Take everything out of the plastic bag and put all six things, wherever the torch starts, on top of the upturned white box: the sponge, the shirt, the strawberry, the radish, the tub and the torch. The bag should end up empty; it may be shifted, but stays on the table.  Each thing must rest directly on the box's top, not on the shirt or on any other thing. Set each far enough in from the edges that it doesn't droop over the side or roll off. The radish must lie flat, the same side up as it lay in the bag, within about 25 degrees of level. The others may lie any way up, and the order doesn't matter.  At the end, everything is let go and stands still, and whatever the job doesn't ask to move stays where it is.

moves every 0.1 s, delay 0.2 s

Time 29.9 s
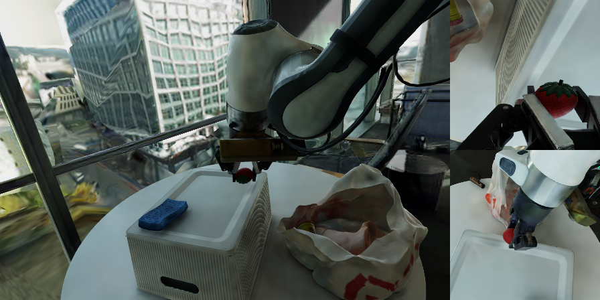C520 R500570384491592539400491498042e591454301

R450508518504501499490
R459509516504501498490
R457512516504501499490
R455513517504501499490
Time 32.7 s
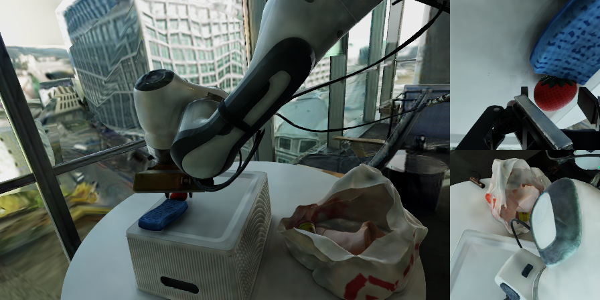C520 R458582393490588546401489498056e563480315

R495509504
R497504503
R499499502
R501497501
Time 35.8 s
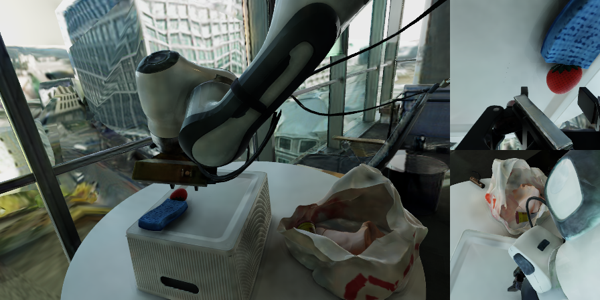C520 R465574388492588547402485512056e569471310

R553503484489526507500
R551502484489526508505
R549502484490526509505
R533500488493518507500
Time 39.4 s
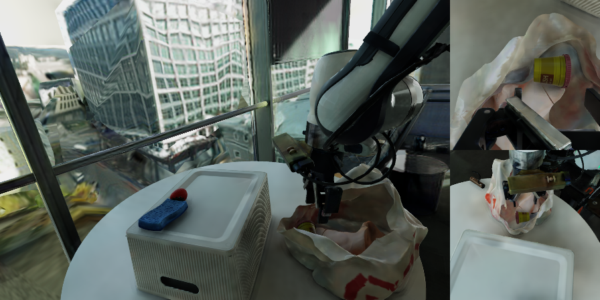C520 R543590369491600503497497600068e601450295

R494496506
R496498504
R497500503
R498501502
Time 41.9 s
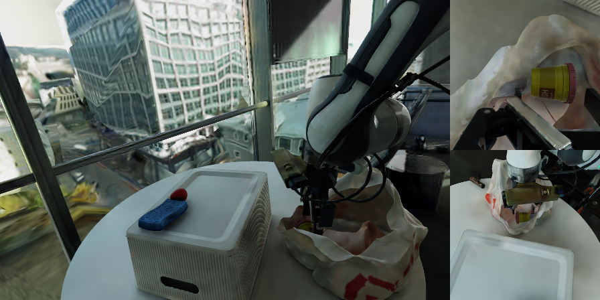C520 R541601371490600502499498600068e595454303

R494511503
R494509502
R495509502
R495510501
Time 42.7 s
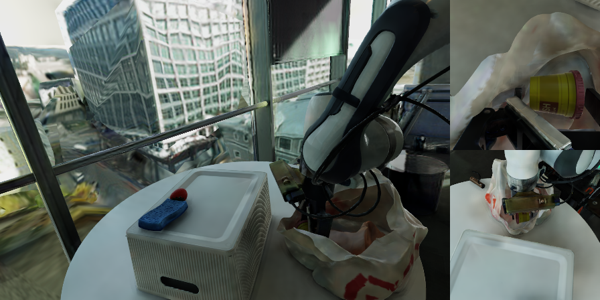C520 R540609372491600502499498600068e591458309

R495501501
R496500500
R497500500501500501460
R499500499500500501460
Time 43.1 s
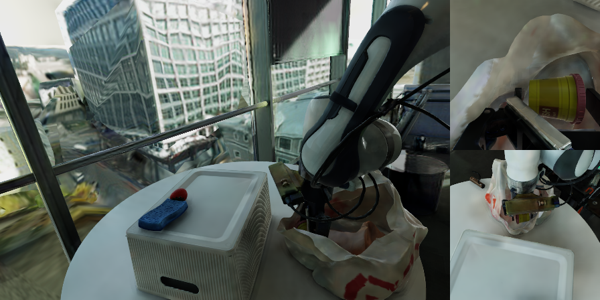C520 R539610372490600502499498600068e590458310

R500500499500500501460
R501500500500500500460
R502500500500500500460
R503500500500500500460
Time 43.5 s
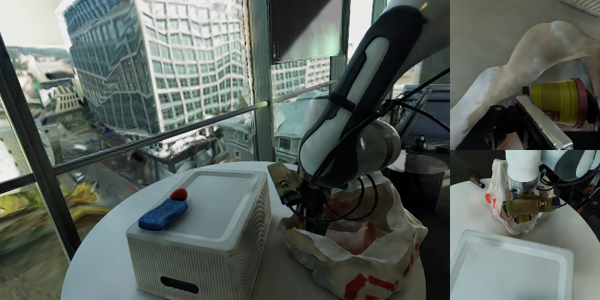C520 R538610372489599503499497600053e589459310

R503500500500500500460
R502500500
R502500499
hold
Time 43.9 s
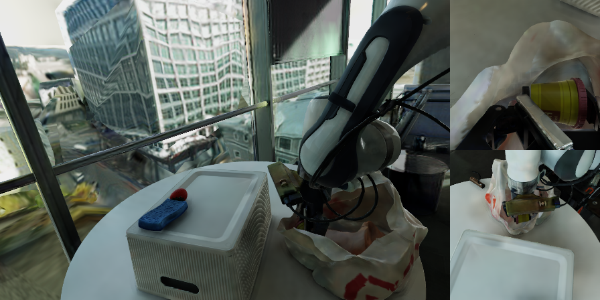C520 R538610372489599503499497600053e590459310

hold
hold
hold
hold
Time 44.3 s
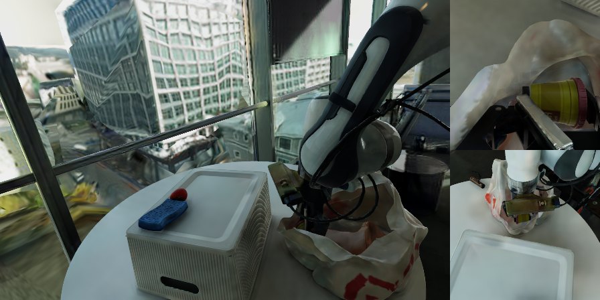C520 R538610372489599503499497600053e590459310

hold
hold
hold
hold
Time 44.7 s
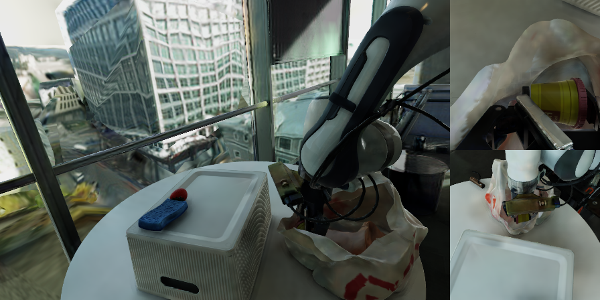C520 R538610372489599503499497600053e590459310

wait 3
R502489499
R503478499
R505460498499497500490
R506443498499495501490
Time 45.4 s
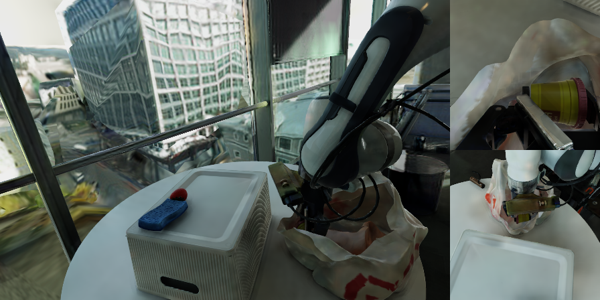C520 R539610372489599503499497600053e590458309

R508431497498489502490
R509425496497485503490
R508432494497485504490
R505442493497486504490
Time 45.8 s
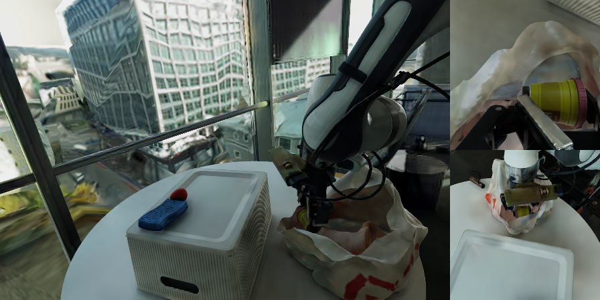C520 R540597372488599501492498600053e596453302

R502462493497491503490
R499478494498495502490
R498489496498498502490
R497494497
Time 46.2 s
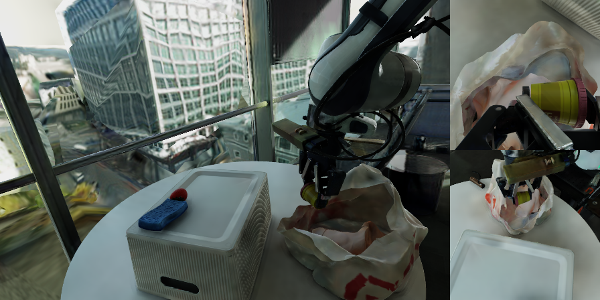C520 R542582372486599498479499598053e604449293

R497495497
R497494498
R497494499
R497494500
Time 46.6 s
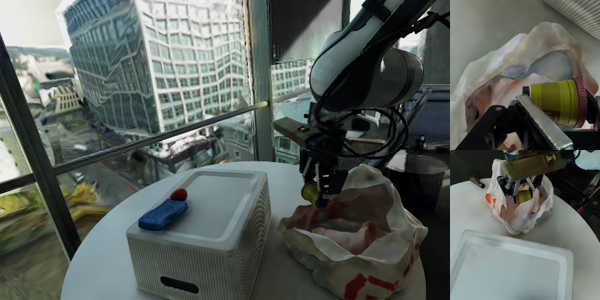C520 R542582371485599497478500597053e604448291

R497495501
R498497502
R498499502
R499501502
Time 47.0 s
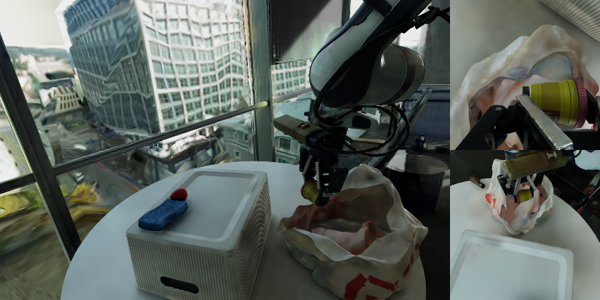C520 R542580370484599496478500598052e605448291

hold
R500502501
R500502501
R500502501
R500502501
R500502501
R500502501
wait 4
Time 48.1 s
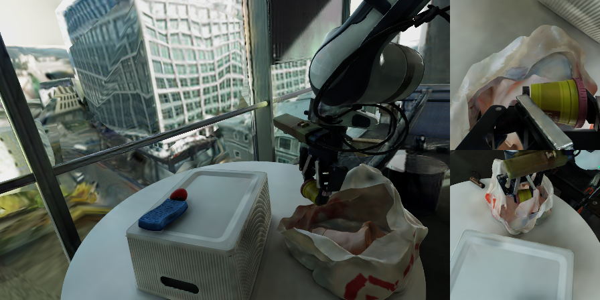C520 R542580370484599496478500598052e605448291

hold
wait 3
R487496503499496501490
R474492505499492502490
R461489507498488503490
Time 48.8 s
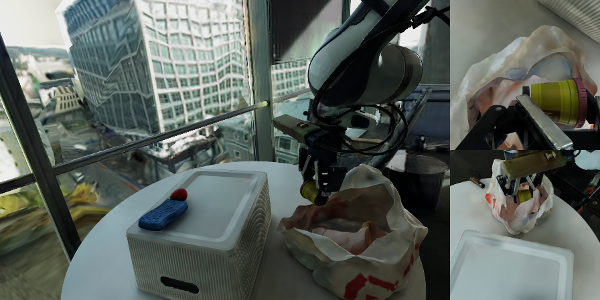C520 R541580371484599496477500597052e604448291

R454489509497486503490
R451490509497485503490
R463495508497489502490
R463496508497489502490
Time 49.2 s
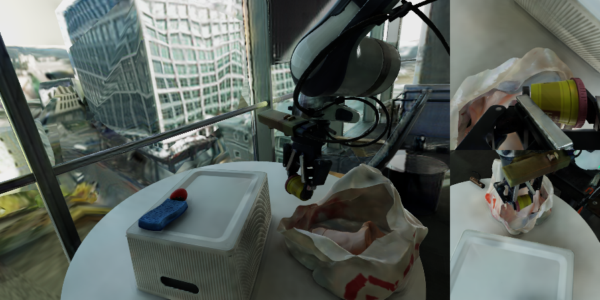C520 R531577372482598493466501594052e602449294

R461496508497488502490
R455493509497486503490
R464495507497489503490
R462496508497489503490
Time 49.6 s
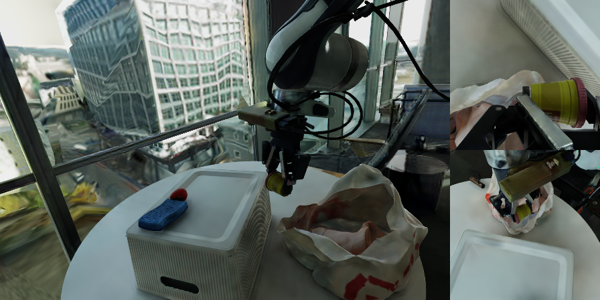C520 R520574375481598489455502589052e597452299

R460497508497488503490
R454496509497486503490
R463498507497490502490
R461500508497489502490
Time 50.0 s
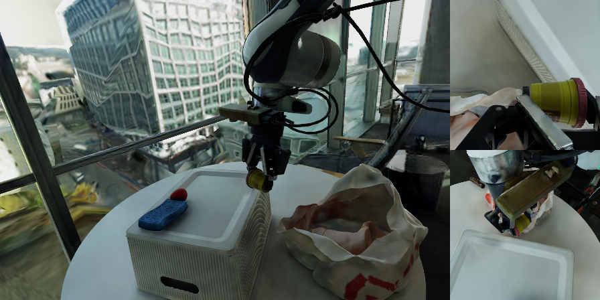C520 R509572376480597484444502583052e592455304

R459502510497488503490
R454501511497486503490
R463502510497490502490
R461504510497489502490
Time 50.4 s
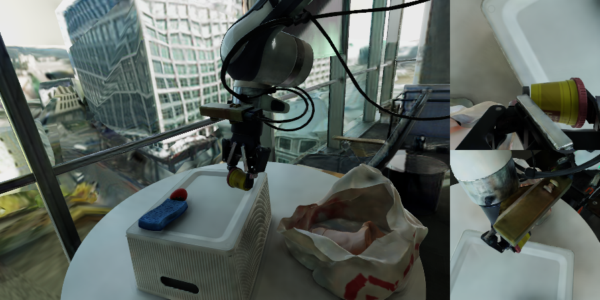C520 R498571378479596480434502575052e587460310

R459506511497488502490
R455506513497486503490
R464506512498490502490
R471514512498490501490
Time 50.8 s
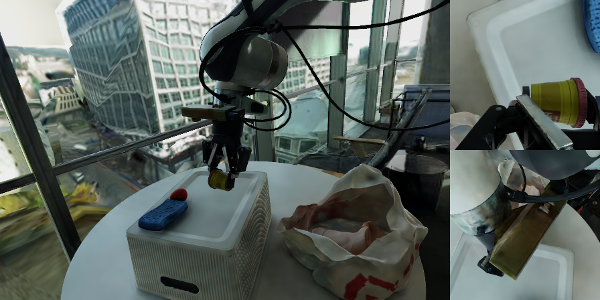C520 R486571379479594474425502566052e580467316

R478519511499490501490
R482521511499490501490
R485520511500491500490
R490514510500494499490
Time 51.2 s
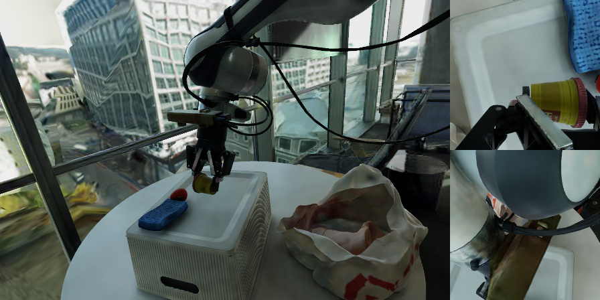C520 R477575381479593469418501557052e575475322

R494512508501496499490
R498511507
R501510506
R503511505
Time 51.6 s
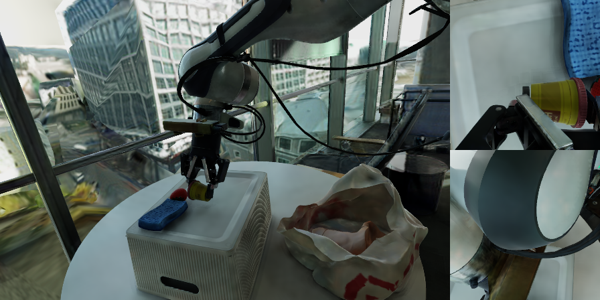C520 R473580382480592467415500552052e571481325

R503511505501499499490
R503511506
R502510506
R502507507502500499514
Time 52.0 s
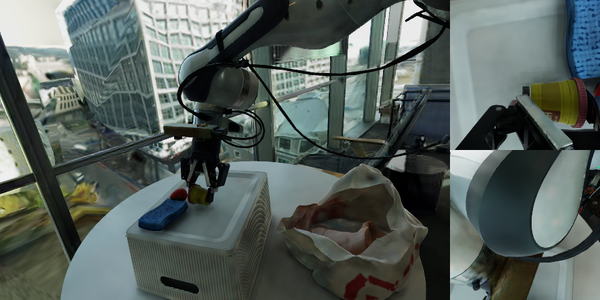C520 R473582382480592466414500551052e571483326

R501504507502500499514
R502504507502500499514
R502504506502500499508
R502504506
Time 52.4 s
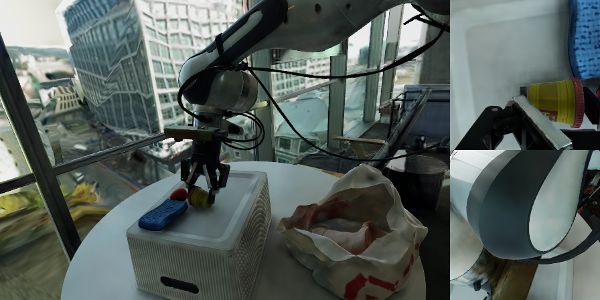C520 R473583382480592466413500550062e570484327

R503503506
R502503505
R501502504
R500501503
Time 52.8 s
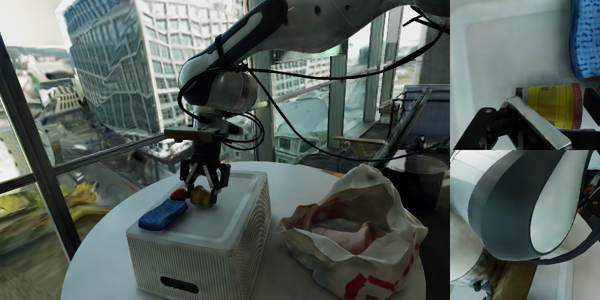C520 R473584382481592466413500549066e570484327

R499500502
hold
hold
hold
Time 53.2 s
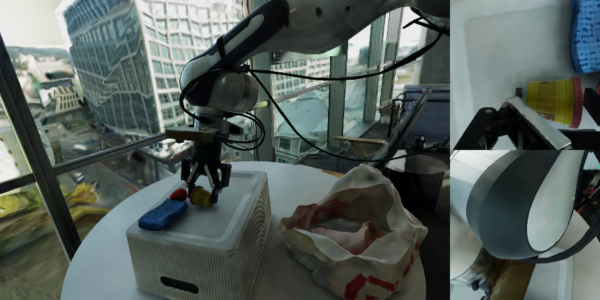C520 R474584383481592467413500550066e571484328

hold
hold
hold
R504486505
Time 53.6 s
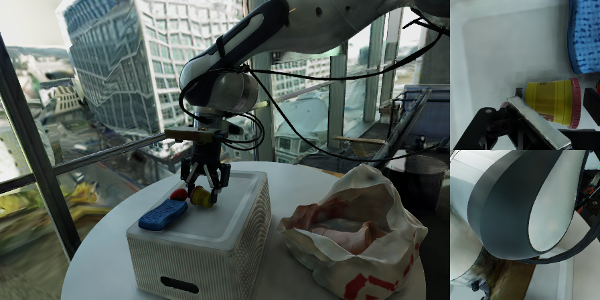C520 R473584383481593467414500550066e571484328

R506472510
R521469506501502498500
R537470499501503497500
R547475491501504496500
R556485482502505494500
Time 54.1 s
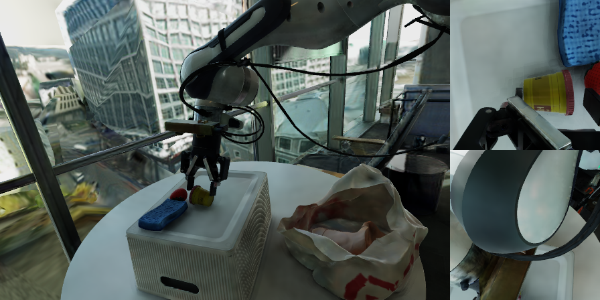C520 R474580387480593469414498552066e572483327

R560494476503506494500
R561500473504507494500
R553501474504506495500
R554501474504506495507
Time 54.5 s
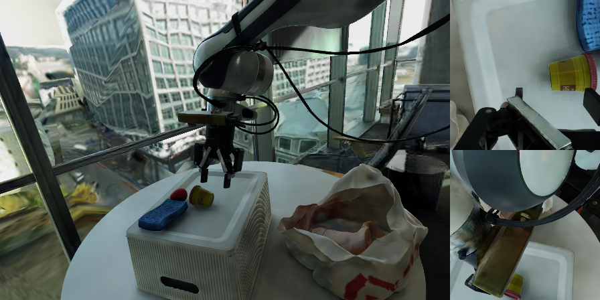C520 R485576386482594471417501556066e578474323

R556501474505506495507
R560502474505507495505
R552500477505506496500
R553499477505507496500
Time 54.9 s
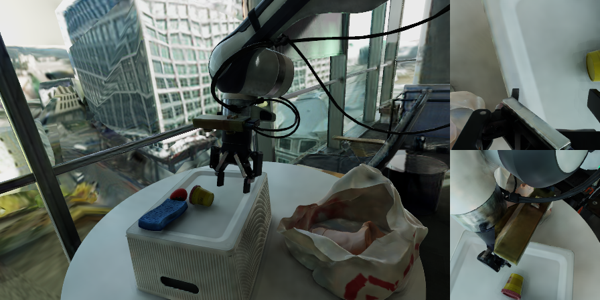C520 R496578381484596476420502560074e583466317

R555499476505507496500
R559500475505507495500
R551499478504506496500
R552499477505506496505
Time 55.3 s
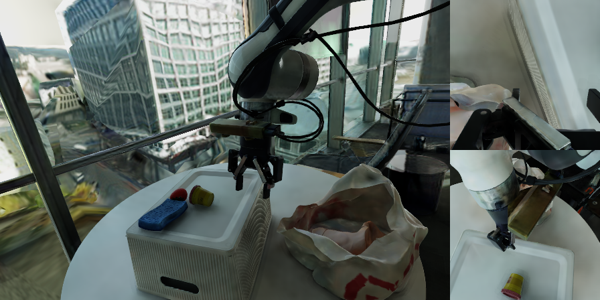C520 R508580377487597480424503565073e588460311

R553500477505507496505
R557501475505508496500
R549499478504506497500
R550498478505506497507
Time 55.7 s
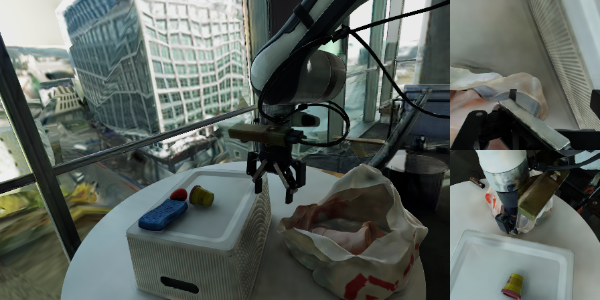C520 R520582372490598485428503570078e593455304

R551499478505507497507
R556500476506508496506
R548499478505507497500
R549499478505507497500
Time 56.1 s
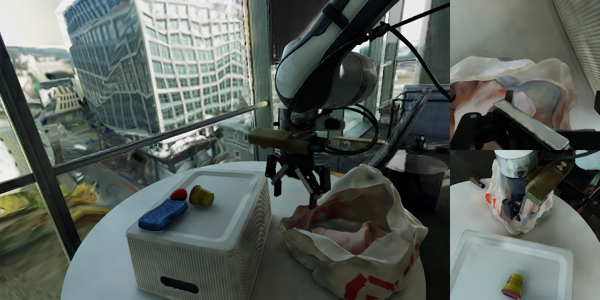C520 R531584368493599489433503574085e598451298

R549498478505507497500
R549499479504506497500
R546499480504506498500
R536497484503505499500
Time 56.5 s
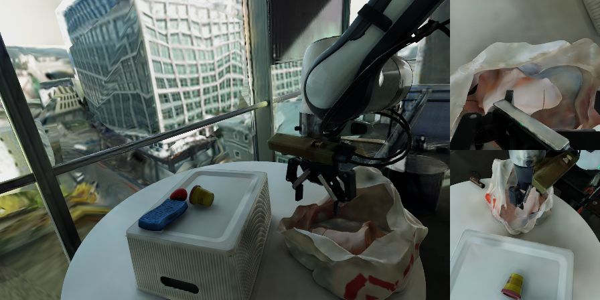C520 R543585364496600494438503578085e603449292

R531497486503504499500
R527496487503503499500
R525497489503503499500
R524497489503503500500
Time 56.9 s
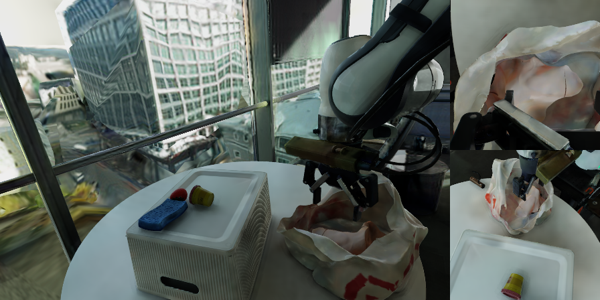C520 R551586361498600496441502581085e607447287

R522497490502503500500
R521497491502503500500
R521497491502502500500
R520497492502502500500
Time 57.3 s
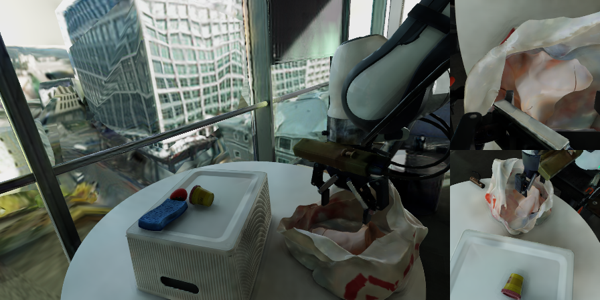C520 R555587359499600498443502582085e608447285

R518497492
R515496493
R512496494
R511496495
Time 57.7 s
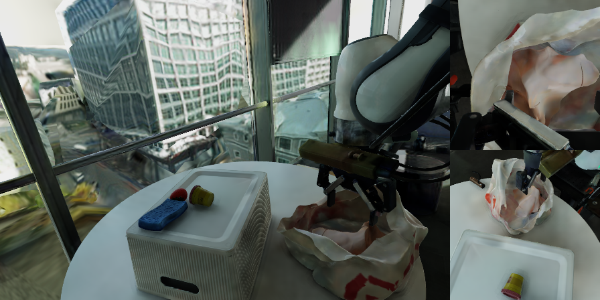C520 R557587358500600499444501583085e609447283

R511496495
R511496496
R509496496
R506496497
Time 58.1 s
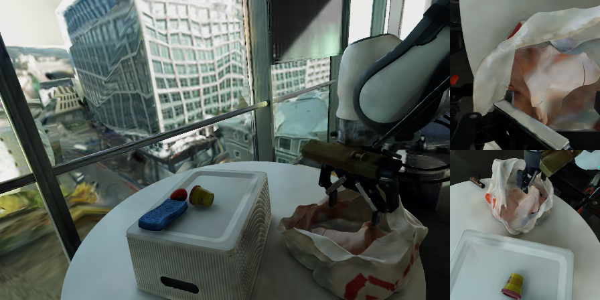C520 R558587358500600499444501583085e610446282

R503498498
hold
hold
R498501501
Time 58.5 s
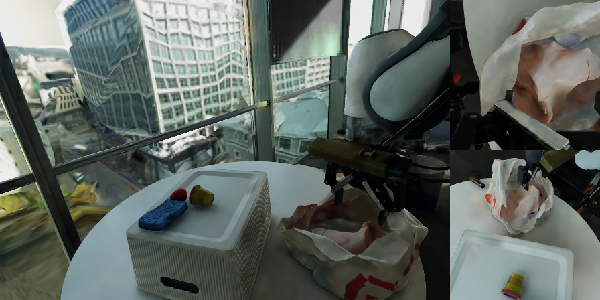C520 R561586357500600500445500583085e612446280

R498501501
R498501501
R498501501
R498501501
R498501501
R498501501
R498501501
R498501501
R499501501
R499501502
R499501502
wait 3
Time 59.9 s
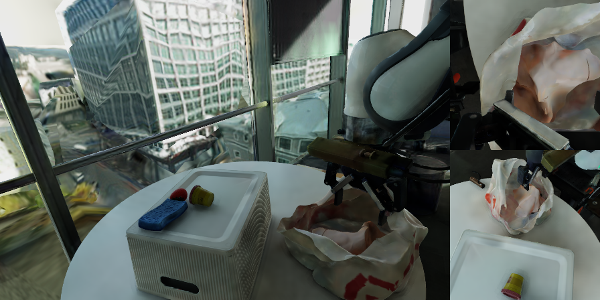C520 R560586357499600500444500583085e612446280

hold
hold
hold
hold
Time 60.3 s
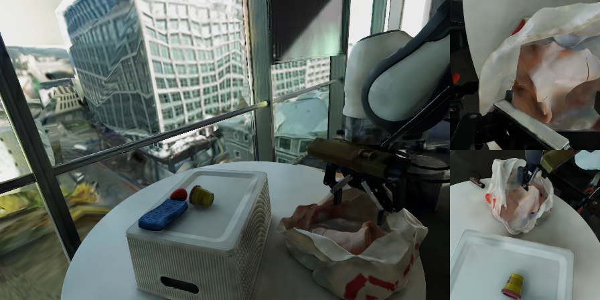C520 R560586357500600500444500583085e611446281

R500512503
R499524507500499500500
R498538510
R497545511500498499500
R497539510
R497534509
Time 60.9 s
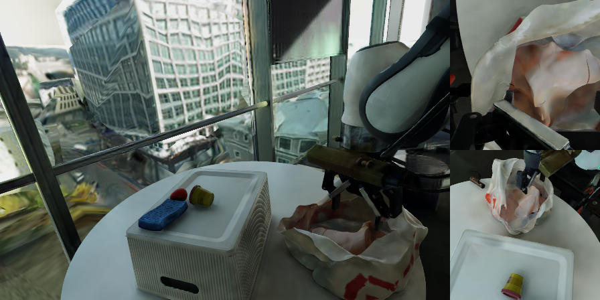C520 R560592358499600500444499583085e609447285

R497529508
R498525507
R498520506
R499517505
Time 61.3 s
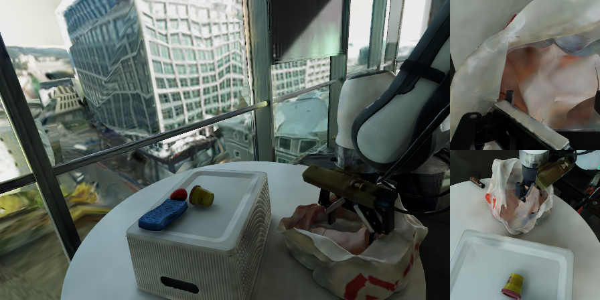C520 R559602360500600500442500582085e602450296

R499514504
R500513502
R500512502
R501512502
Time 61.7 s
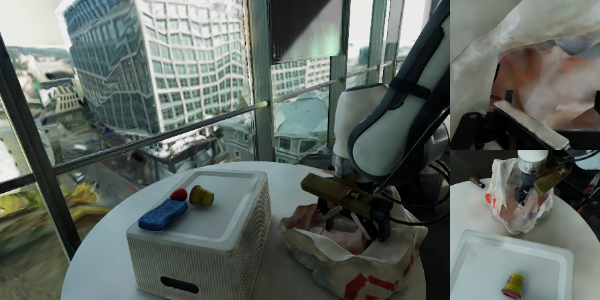C520 R559607361500600500442500582085e599452301

R501513502
R501511502
R501509501
R500507501
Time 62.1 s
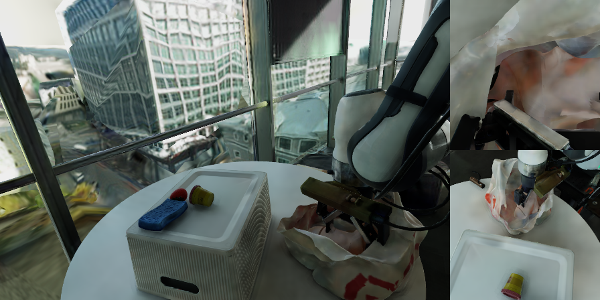C520 R559609361500600500442500582085e598453303

R500506501
R500506501
R500506501
R500505501
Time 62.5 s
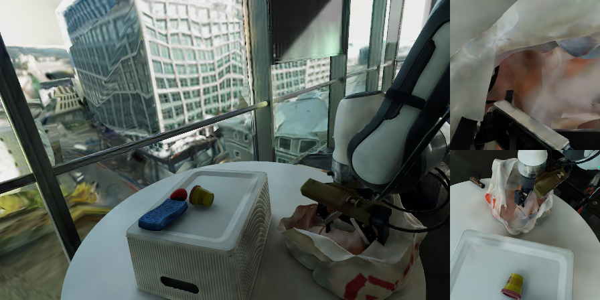C520 R559610361500600500442500581085e598453303

R501505501
R501504500
R501504500
R501504500
R501504500500501500460
R501504500500501500460
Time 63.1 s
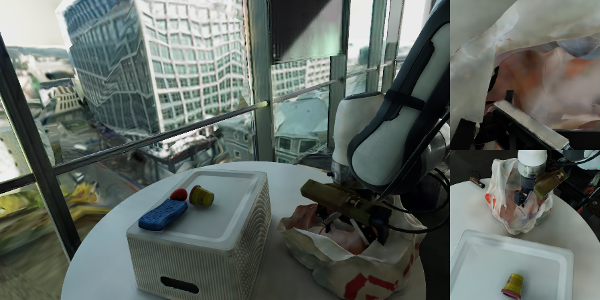C520 R558610361500600500442500581085e598453304

R501504500499501500460
R502507495498501499460
R503508493498501499460
R503508493498501499460
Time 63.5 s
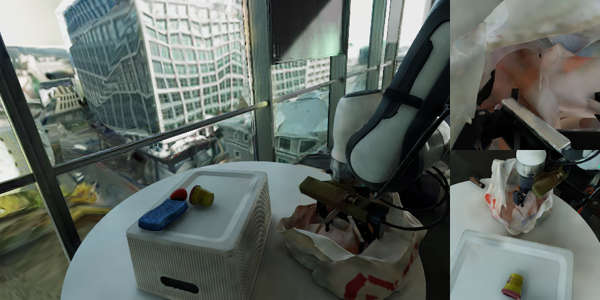C520 R558609363499600501442498582074e598453304

R503508493498501499460
R503508493
R503508493
R503508493
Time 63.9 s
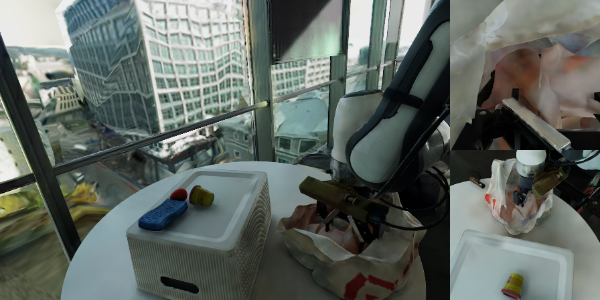C520 R558609363499600501442498582074e598453304

R503508493
R503508493
R503508493
R503508493
R503508493
R503508493
R503508493
R503508493
R503508493
R503494493
R503481493
R502458494
